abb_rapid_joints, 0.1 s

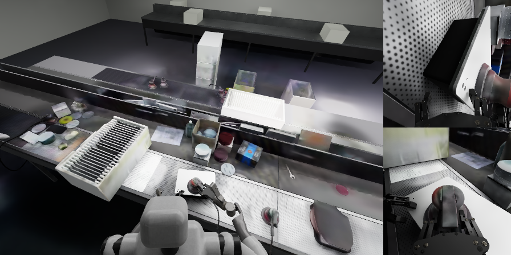R joints -25 45 -5 -112 29 2 24, 398 -161 148, 70 67 -26, 70 -71 4, 39. L joints 8 21 35 -115 -102 1 41, 369 -24 64, 61 -53 -58, 43 -39 81, 72. Camera -123 -56 1286, 70 -4 -72, -2 -100 3
T_ROB_R: MoveAbsJ [-24.8,44.6,-4.9,-112.0,29.1,2.1,23.8], vmax, fine, tool0;
T_ROB_R: g_MoveTo 39.3;
T_ROB_L: MoveAbsJ [7.8,20.6,35.3,-115.2,-102.3,0.8,41.4], vmax, fine, tool0;
T_ROB_L: g_MoveTo 72.4;

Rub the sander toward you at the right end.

T_ROB_R: MoveAbsJ [-22.8,44.3,-5.4,-110.9,29.3,2.5,24.2], vmax, fine, tool0;
T_ROB_R: g_MoveTo 0.0;
T_ROB_L: MoveAbsJ [8.4,21.3,35.5,-113.9,-102.4,0.8,43.2], vmax, fine, tool0;
